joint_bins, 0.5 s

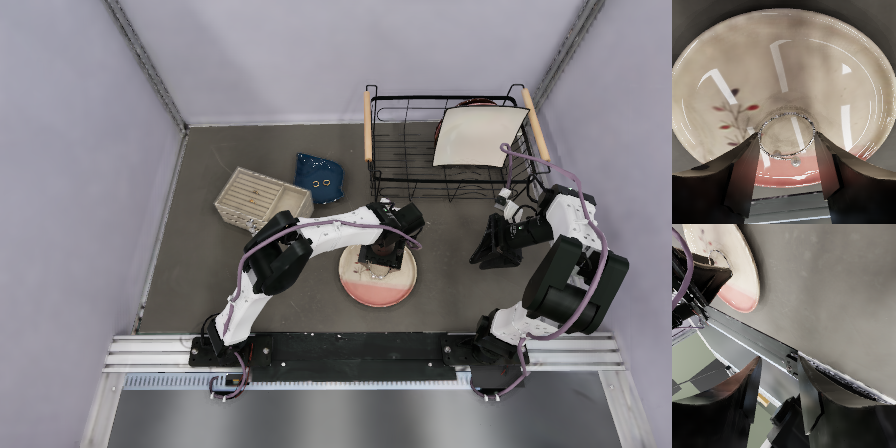R joints -27 85 57 -73 -36 -21, 189 -299 119, 10 61 -79, -14 -78 -62, 37. L joints -60 125 96 -51 -9 -45, 217 -69 28, 20 -7 -98, -24 -97 2, 55. Camera -160 18 946, 48 3 -88, 0 -100 -3

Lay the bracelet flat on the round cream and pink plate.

128 128 128 128 128 128 110 128 128 128 128 129 128 118
